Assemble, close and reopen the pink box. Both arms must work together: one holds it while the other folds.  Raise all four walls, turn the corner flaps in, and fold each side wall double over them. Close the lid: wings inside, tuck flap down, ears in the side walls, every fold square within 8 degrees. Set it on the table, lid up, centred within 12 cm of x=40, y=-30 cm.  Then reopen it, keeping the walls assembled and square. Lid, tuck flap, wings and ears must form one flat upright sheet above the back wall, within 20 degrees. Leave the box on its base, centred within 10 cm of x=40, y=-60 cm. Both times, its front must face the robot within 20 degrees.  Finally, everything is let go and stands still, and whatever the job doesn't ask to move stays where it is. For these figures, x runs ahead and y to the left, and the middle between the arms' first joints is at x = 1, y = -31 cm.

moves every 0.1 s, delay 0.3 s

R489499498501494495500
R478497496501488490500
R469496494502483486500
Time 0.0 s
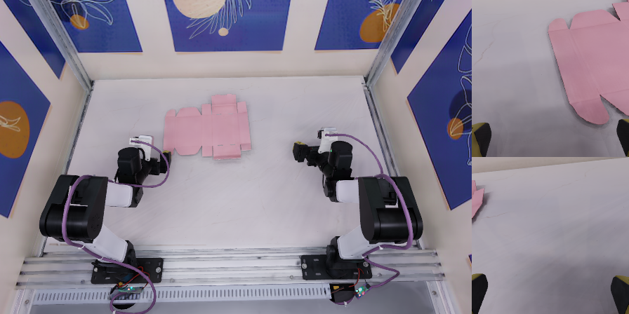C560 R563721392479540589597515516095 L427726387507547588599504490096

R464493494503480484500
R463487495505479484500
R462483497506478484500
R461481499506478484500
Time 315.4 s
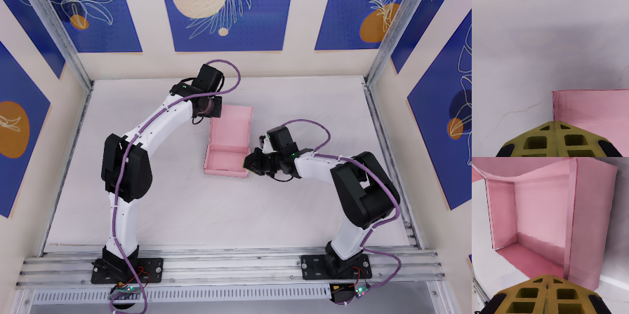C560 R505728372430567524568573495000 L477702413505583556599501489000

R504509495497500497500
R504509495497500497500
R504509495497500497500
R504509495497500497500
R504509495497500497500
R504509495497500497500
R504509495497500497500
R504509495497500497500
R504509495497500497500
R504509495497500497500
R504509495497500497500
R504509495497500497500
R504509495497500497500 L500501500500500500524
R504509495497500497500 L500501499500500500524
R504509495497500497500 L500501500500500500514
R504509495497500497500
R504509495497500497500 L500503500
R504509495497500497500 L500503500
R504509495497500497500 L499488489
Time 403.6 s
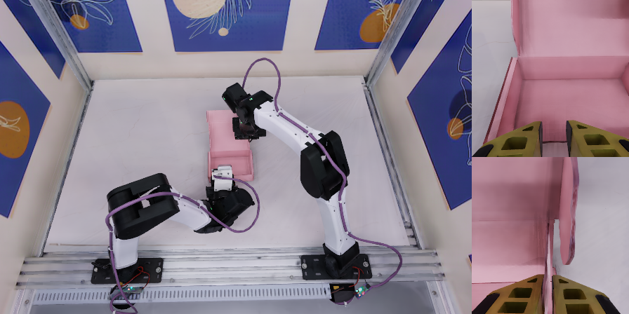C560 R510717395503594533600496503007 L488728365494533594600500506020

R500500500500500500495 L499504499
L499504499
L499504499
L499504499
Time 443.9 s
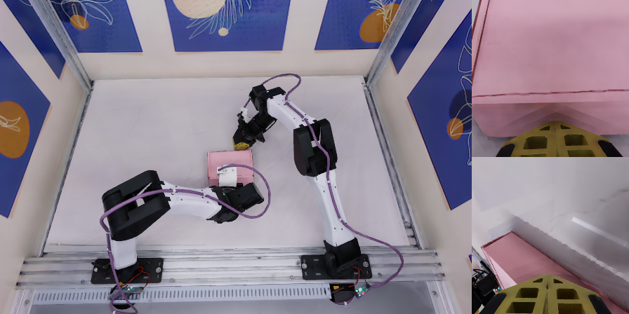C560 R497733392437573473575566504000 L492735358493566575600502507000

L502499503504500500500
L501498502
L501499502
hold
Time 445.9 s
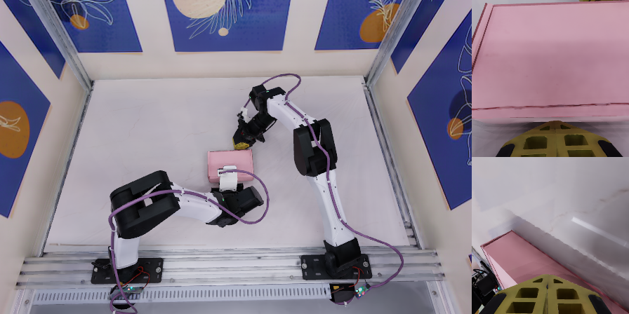C560 R497733392437573473575566504000 L492736362493556583600502508000

hold
R510492507500499500500 L500496491
R521484513500498500500 L501492481
R523483514 L500491479
R535498502499500500500 L492489481497499495500
R542516484496502499500 L484485487495498491500
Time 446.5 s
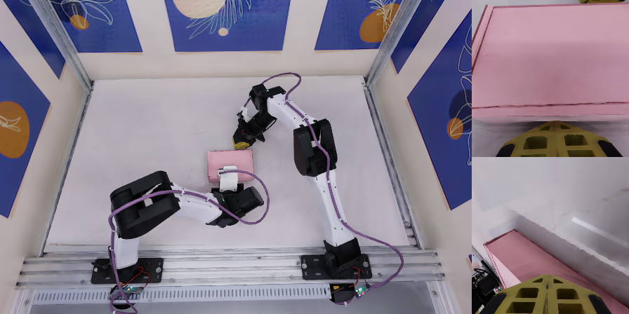C560 R498729394436573474574567506000 L493735361493555583600502507000

R537519478497502499500 L483484490495498489500
R533499490508503503500 L486486490493499487500
R532487500516504505500 L488491488491500485500
R529489501515504505500 L489493490490500486500
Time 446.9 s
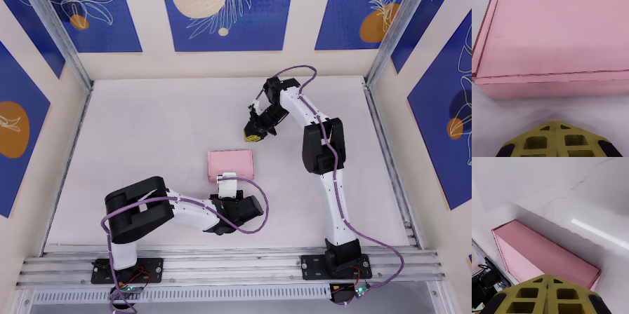C560 R509727394436572474575566501000 L491733355496556583600499505000

R522499492514505506500 L490491491490499484500
R514510481513505507500 L491490491490499483500
R508513477511504506500 L491493490490500484500
R505509480513506507500 L490493495488502482500
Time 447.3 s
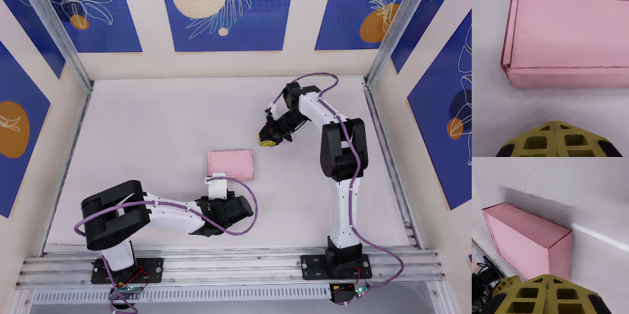C560 R520723390433573484573568501000 L487730352502560580599490505000

R505507484515508508500 L489494499487503481500
R506507484513508507500 L491494501487504481500
R501508489512508508500 L496492501487507480500
R496508496512508508500 L500492500488509480500
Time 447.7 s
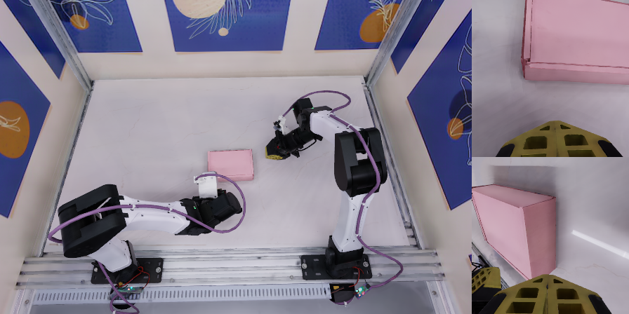C560 R524726378430571492571570503000 L482729350509565576597479507000

R493509495511507507500 L500492499489509481500
R494505501509505506500 L506492497492509484500
R493502503509504505500 L508491497493509486500
R492502502508503505500 L508491497494508486500
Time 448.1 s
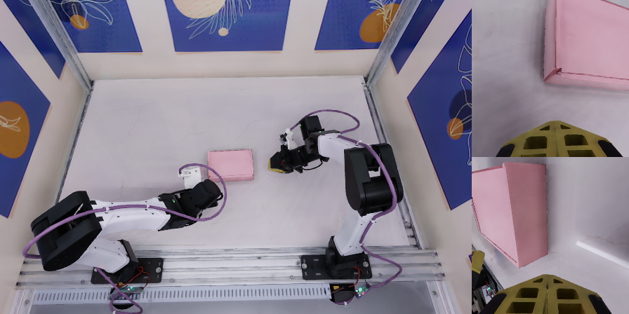C560 R526729369426568503568574502000 L476728351519570568593465510000

R493504496506503505500 L505490499494507486500
R493504496506502504500 L505489499495507487500
R493503497506502504500 L506489499496507487500
R493503498506502504500 L506489498496507487500
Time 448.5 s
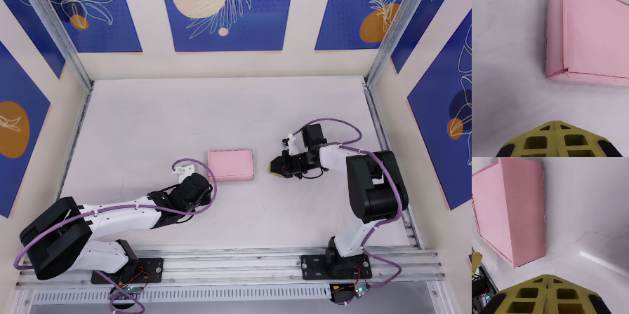C560 R526731368425565510565576502000 L475728351528573562590458509000

R493503497506502504500 L506489498496506487500
R494502499505501503500 L508487499498506489500
R495501501505500502500 L509488498499505491500
R496499504505500502500 L509488498500505492500
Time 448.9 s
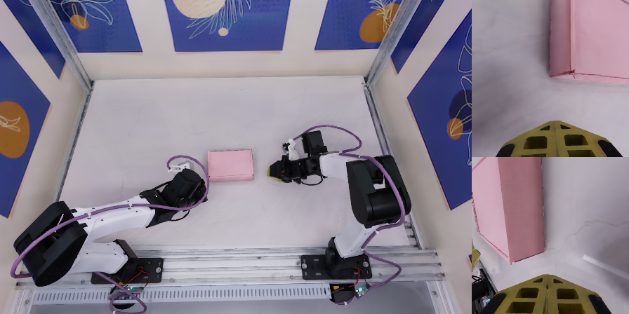C560 R525732365423563514564577501000 L473728352534574558588453510000

R497500502504500501500 L508489499500504493500
R497501501504500501500 L508489499500504493500
R497502500503499501500 L507489500500503493500
R497502500 L506490500500503494500
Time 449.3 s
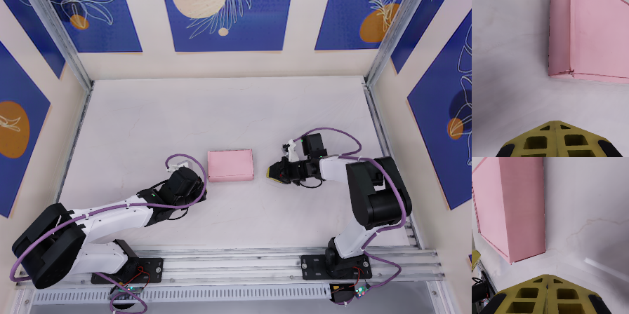C560 R525732365423562516563578502000 L473728351536574557586451509000

R498501502 L505493500500502496500
L504496500
R500502499 L503498501
R500503498 L502498501
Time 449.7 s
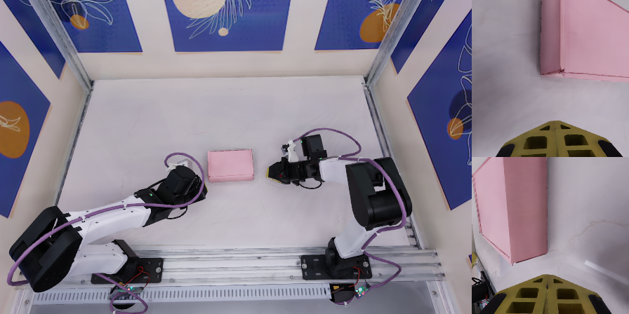C560 R524732365422561517562578504000 L474726351541572556584447508000

R500503498 L501498502
R500502499 L500498502
R500502499 L500499501
R500502499
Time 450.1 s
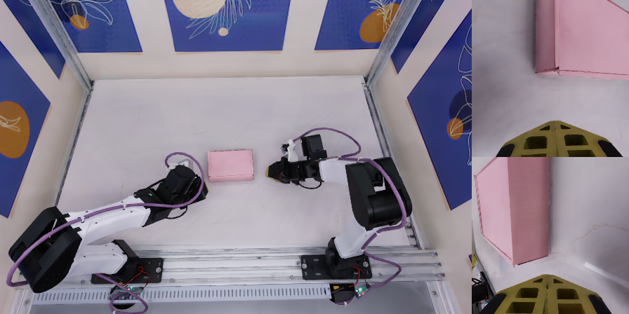C560 R524732365422560518562579505000 L475725351542572555584446507000

R500502499
R500502499
R500502499
hold
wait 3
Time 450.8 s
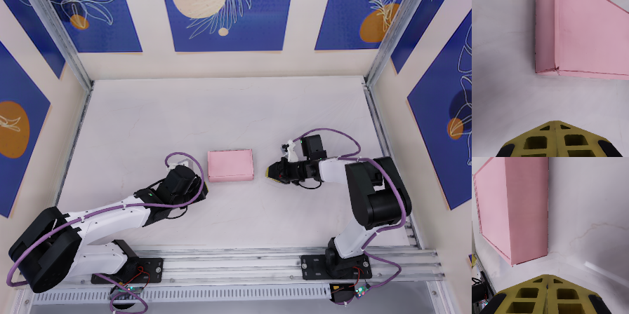C560 R524732365422560517562579504000 L475725351542572555584446507000

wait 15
R495504500 L509495509495505496500
R489509500 L517491518490509493500
R484512500499501500500 L523490524485513491500
R484512504501503500500 L524498518481517492500
R489508507502505500500 L526512511478520493500
R494504510503506499500 L526522507477520495500
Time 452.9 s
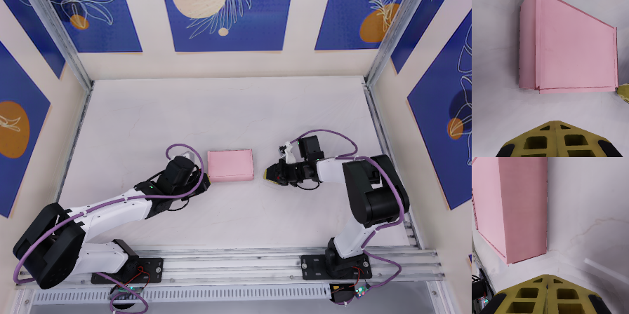C560 R522734364422561514562579505000 L478720358548570553580440507000

R498500512503506499500 L518525497481516497500
R499500511503506499500 L515524494483515498500
R500501510503505499500 L513520494484513498500
R499501509503505499500 L513519500485512498500
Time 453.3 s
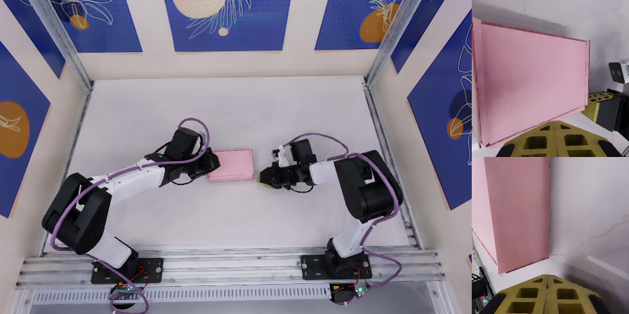C560 R517737362421560512561579504000 L487719369561571537575434505000

R500502508503505498500 L509520498486510499500
R501502508502504498500 L502524491487508500500
R502502508502504498500 L498525487489506501500
R503502508502504499500 L495526486491504502500
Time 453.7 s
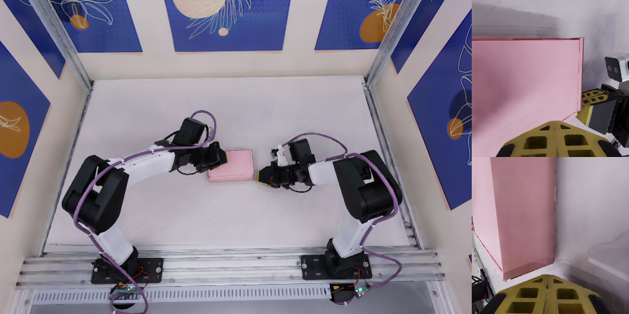C560 R516736363421560513561580504000 L493721373567571524572431503000

R503501508502504499500 L495526487492503502500
R503501508502504499500 L495527487492502502500
R503501507502504499500 L495529488492502502500
R503501505502503499500 L494528488493502502500
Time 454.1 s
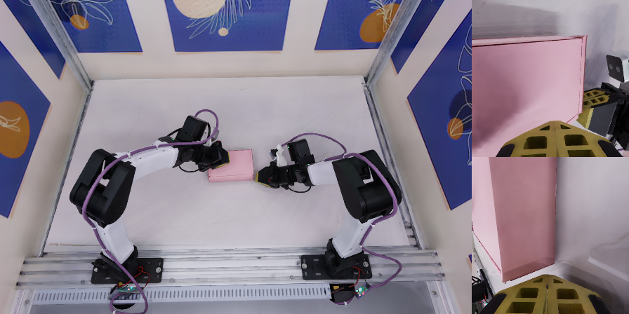C560 R516737363421560513561579504000 L494723373568570519571430503000

R502501503 L494525487493502502500
R502500502 L494523487494502502500
L494522487494502502500
L494522487493502502500
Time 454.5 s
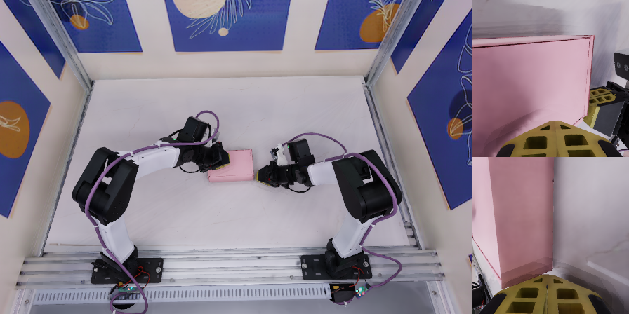C560 R516737364422560516562579503000 L494725373568571518572430503000

L493523486493502502500
L494520488494502502500
L496512492496501501500
L497509494497501501500
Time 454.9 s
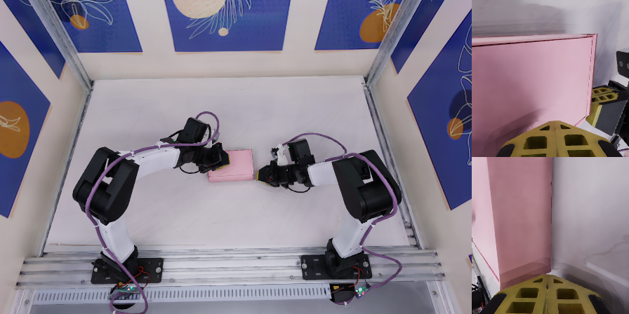C560 R516737365422561517562578503000 L494726372568571517572430504000

L497509494497500502500
L497509495497500502500
L497509495497500503500
L497509495497500503500
